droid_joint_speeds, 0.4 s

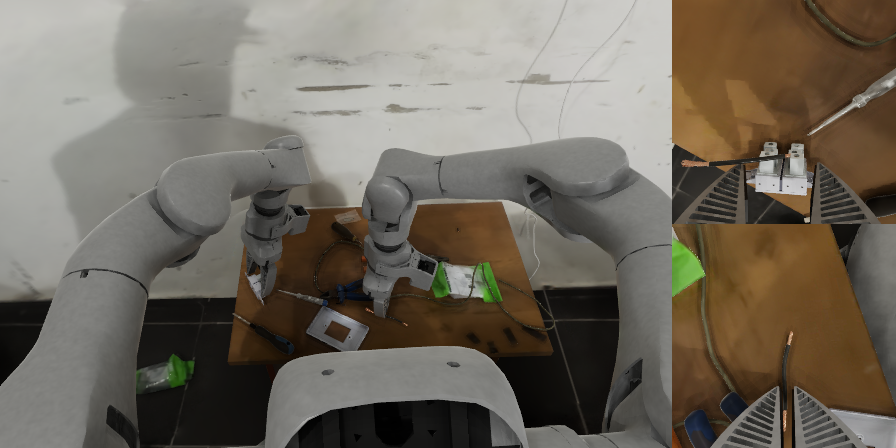R joints 39 -21 -113 -84 -99 66 -9, 477 -79 25, 0 1 -100, -92 40 0, 9. L joints -41 3 133 -47 -64 61 -44, 568 196 39, -3 23 -97, -87 -49 -8, 62. Camera -58 24 917, 67 -1 -75, -5 -100 -3

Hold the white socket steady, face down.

[0.09, 0.05, -0.16, 0.01, 0.13, -0.11, 0.02, 0.91, 0.00, 0.01, -0.01, -0.02, -0.01, 0.01, 0.02, 0.48]
